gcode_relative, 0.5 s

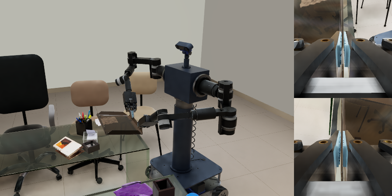R 493 -47 89, 28 74 -62, 96 -20 20, 3. L 529 119 87, -4 -79 -61, -96 20 -20, 3. Base. Camera 1313 1463 860, -50 -80 -34, -85 53 0

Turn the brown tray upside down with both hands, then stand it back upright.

T1 G91 G1 X-4.7 Y-1.9 Z-28.3 A1.6 B7.7 C0.0 S0.0
T2 G91 G1 X-4.7 Y-1.8 Z-29.1 A1.3 B7.8 C-0.1 S0.0
